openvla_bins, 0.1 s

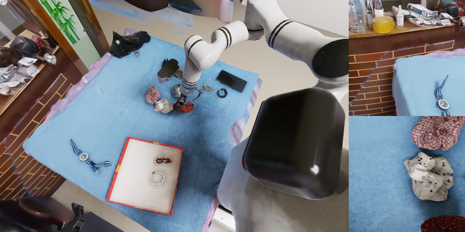R 35 -44 728, -9 42 90, 54 -74 40, 34. L -303 285 447, -62 -27 74, 66 -69 29, 64. Camera 756, 0 -40 -92

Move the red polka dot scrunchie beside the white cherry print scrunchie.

129 132 136 128 129 128 108 128 128 128 128 128 128 255
